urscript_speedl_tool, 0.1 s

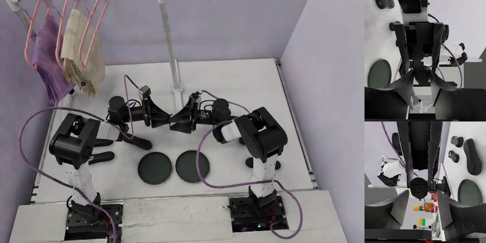R -44 800 460, -100 0 9, 0 100 0, 55. L -66 793 479, 99 -1 15, -1 -100 -1, 33. Camera 967, -1 86 50, 100 1 0

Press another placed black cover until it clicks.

speedl(in_tool([0.010, -0.002, -0.081, 0.00, -0.03, -0.01]), a=5) # right
rq_move(89) # right
speedl(in_tool([0.004, -0.028, -0.142, 0.17, 0.57, -0.26]), a=5) # left
rq_move(187) # left
